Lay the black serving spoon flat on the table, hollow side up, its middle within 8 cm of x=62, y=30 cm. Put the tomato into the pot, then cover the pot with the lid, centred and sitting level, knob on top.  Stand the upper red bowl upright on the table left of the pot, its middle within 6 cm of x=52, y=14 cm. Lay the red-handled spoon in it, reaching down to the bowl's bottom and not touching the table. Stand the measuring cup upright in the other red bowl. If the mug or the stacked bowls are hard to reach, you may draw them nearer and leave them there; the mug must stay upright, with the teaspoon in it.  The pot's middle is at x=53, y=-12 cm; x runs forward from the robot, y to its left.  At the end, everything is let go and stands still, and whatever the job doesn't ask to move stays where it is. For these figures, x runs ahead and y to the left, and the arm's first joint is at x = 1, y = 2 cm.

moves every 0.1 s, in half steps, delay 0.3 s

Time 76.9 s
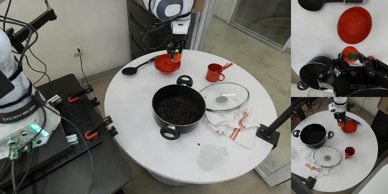C548 R540633435501600500581500559054e452503389

R488480334502554500490
R491480336504554500490
R493482340504556500490
R495520363504552500490
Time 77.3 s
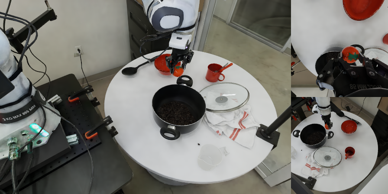C548 R538633406500600498594501535054e452493382

R498554387504550498490
R503598438502540498490
R506630479502530498490
R513638509500518498490
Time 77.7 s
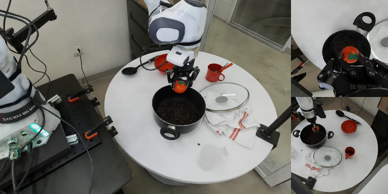C548 R537634380499600499600501508054e454489375

R520634522500512498490
R527618527502508498490
R533604526504506498490
R536584524504504498490
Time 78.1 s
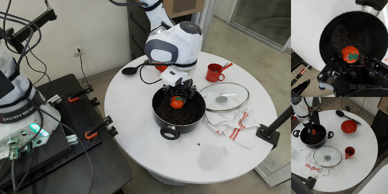C548 R534648371499600499600501493054e461495375

R536568524506504499490
R532546524506502499490
R529530525506502499490
R527520527506502499490
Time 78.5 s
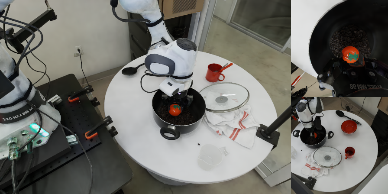C548 R534661371499600497600501491054e466505377

R525516527506502499490
R521516526506502499518
R520516524506502499518
R518516518504502498518
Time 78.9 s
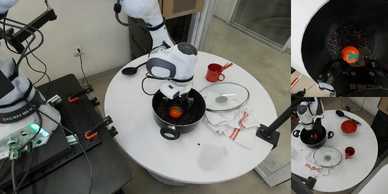C548 R535664371499600497600501490054e467509377

R513512511502502498511
R508508505
R502504502
hold
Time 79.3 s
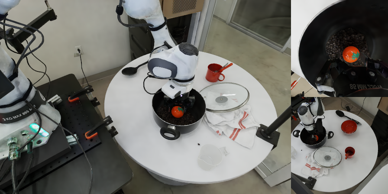C548 R537666374500600500600500490071e469510377

hold
R498496500
R498496500
R498496500
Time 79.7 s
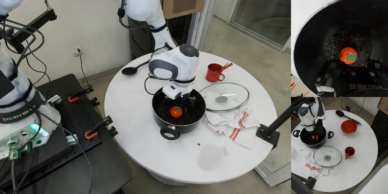C548 R538667374500600500599500490072e469511376

R498496500
R498496500
R498496500
R498496500
R498496500
R498496500
R498496498
R498496498
R498496498
R498496496
R498496496
R498496496
R496498496
R496498496
R496498498
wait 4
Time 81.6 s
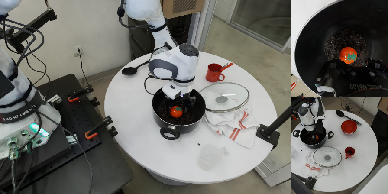C548 R538666374500600500599500489072e469511376

hold
R500478500
R500456500
R500408502
R496370504
R496340504505504507500
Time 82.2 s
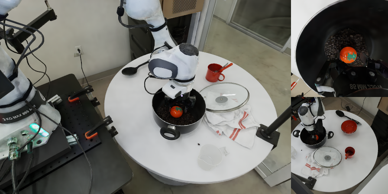C548 R538665374501600499599499490072e468509376

R496326504509510511500
R523352494524536525480
R548386483534558536480
R581430473546574543472
